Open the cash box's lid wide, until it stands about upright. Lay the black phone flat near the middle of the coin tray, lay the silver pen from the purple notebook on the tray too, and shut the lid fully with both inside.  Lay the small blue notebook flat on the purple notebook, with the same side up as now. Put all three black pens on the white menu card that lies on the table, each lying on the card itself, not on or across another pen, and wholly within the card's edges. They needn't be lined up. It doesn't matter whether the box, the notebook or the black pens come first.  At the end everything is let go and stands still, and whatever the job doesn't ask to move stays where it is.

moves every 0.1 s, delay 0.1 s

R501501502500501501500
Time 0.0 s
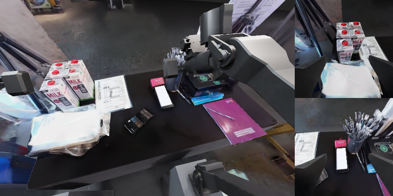C550 R535565338485565575598501519087 L398560310484560578598501519087

R504504506500504504500
R508509512500507507500
R513513518500511511500
R517518523501514515500
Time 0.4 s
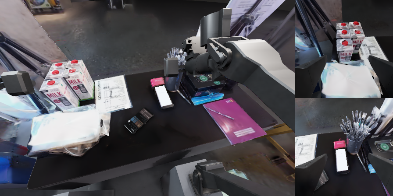C550 R537568341486564575599507513086 L398560310484561578598501519086

R522523525501517518500
R528525526502519520500
R532529524502520522500
R536530521502521524500
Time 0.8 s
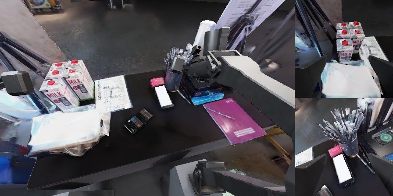C550 R547577351490560580594531488086 L398560310484561578598501519086

R540531518503521525500
R542533513504522525500
R543532508505521525500
R542529503506520524500
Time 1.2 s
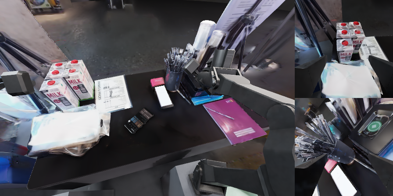C550 R563591357497553584571561464086 L398560310484561578598501519086

R541528498506519524500
R538526494506518522500
R534524490506517521500
R529521488506515518500
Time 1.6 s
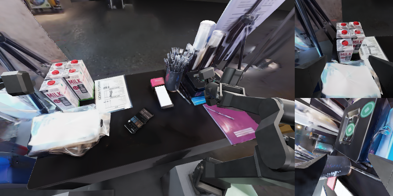C550 R579602355505547588536582455086 L398560310484561578598501519086

R524517489505512515500
R519512490505509513500
R514509492504507510500
R507505495502504506500
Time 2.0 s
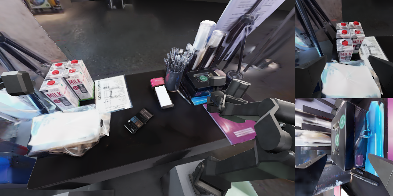C550 R588609350511542590511590457086 L398560310484561578598501519086

R503501498
hold
hold
hold
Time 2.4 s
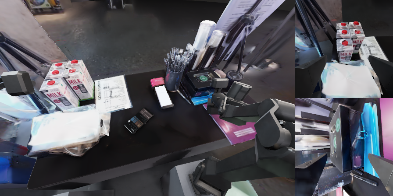C550 R589610349511542590506590457086 L398560310484561578598501519086

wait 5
R498500506502499500500
R498501512504499500500
R497502515504500501500
R499502510503500501500
R499501510503500501500
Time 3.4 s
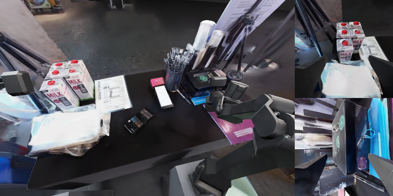C550 R588609354510537592506592462086 L398560310484561578598501519086

R500502512504500501500
R497501515504499501500
R498501510
R498500508
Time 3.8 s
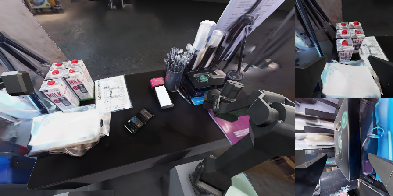C550 R587610359509533594506594466086 L398560310484561578598501519086

R498500508
R498495506
R500492503
R501488501501500500496
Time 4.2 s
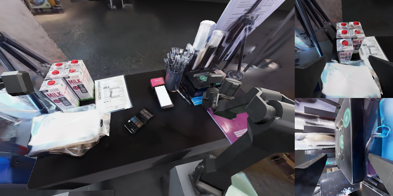C550 R587610361509533594506594466086 L398560310484561578598501519086

R500485501
R500487501
R499487503499500500496
R499487503499501500493
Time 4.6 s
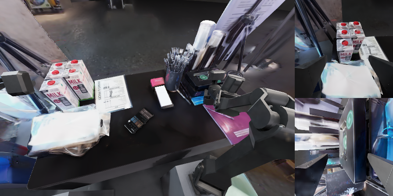C550 R587605361509533594506594467082 L398560310484561578598501519086

R499484504499500500500
R500490503
R499491504499500500488
R498489506498500499491
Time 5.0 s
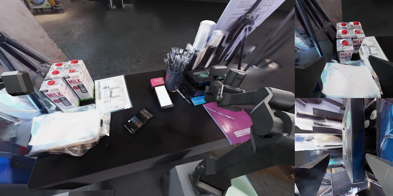C550 R587600363509535593505593465072 L398560310484561578598501519086

R498486507
R498486507498500499500
R499490504
R499490506498500500491
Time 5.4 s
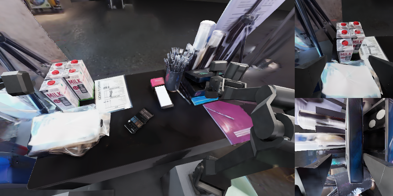C550 R586595366510537592506592462064 L398560310484561578598501519086

R499490508497501500491
R498489510497500499500
R498490510497500499500
R498494508497500499500
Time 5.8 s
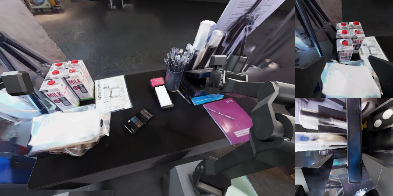C550 R585591369510540591507591459056 L398560310484561578598501519086

R498493509497501499491
R497494510496500499491
R497493512495500499500
R497492512496500499505
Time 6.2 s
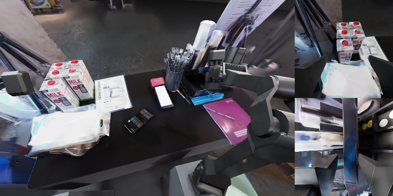C550 R584588373510544589508589455045 L398560310484561578598501519086

R497494510497500499500
R498495510497500499493
R498496511496500499493
R496494513496500499500
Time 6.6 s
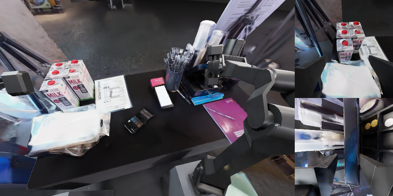C550 R583586377511548587509586451038 L398560310484561578598501519086

R497494513496501499500
R498496511496500499500
R497496511497500499493
R496496512498500499493
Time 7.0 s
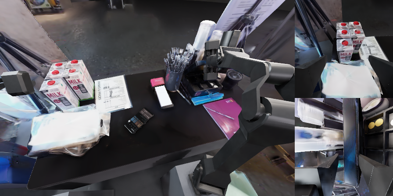C550 R582584382511553584511584446036 L398560310484561578598501519086

R496496514498500500500
R497497514497500500500
R497497511
R497498511498500499495
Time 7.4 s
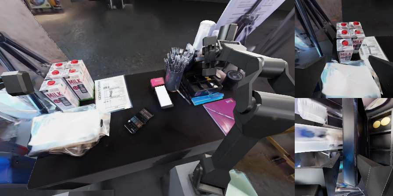C550 R581582387511555583512582444031 L398560310484561578598501519086

R497498513499500499495
R496498514498500500500
R496499514
R498499509
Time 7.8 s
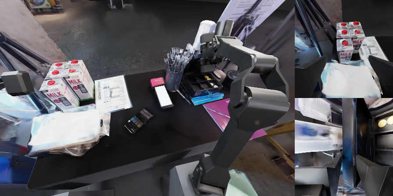C550 R580581392512557582513581442025 L398560310484561578598501519086

R497500510
R497499512
R497500514
R497500509
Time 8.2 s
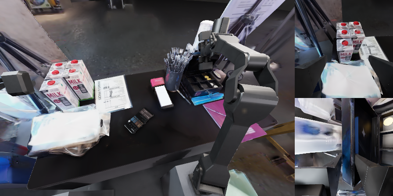C550 R579581397512557581512580442025 L398560310484561578598501519086

R500498497499500498504
R501497489499499496504
R501496486498498496500
R502495486498498496500
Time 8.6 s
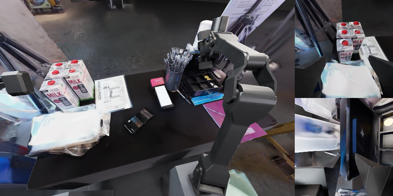C550 R578579396513558581515579441029 L398560310484561578598501519086

R501495489499498497500
R503498489498497495500
R506500488497495492500
R508500486497494490500
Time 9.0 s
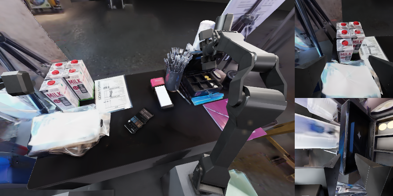C550 R579578391513559580522577440029 L398560310484561578598501519086

R504502490498495492500
R505502490497496492500
R506501488497495491500
R506501486497494490500
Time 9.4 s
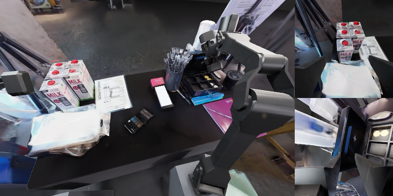C550 R581577387514560579536571440029 L398560310484561578598501519086

R505501490497495493500
R505500491497496494500
R505500490498496493500
R505501490498496493500
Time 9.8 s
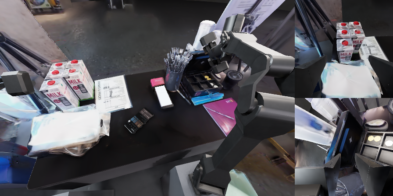C550 R584577382514561578547565440029 L398560310484561578598501519086

R504501492498496493500
R504501492498496494500
R503502495498498497500
R502501496498498497500
